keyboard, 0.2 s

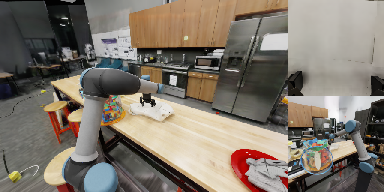R -2 559 923, 0 100 0, 88 0 -48, 85. Camera 588, -3 43 90, 100 6 0

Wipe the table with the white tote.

> d7 f1 s8 x1
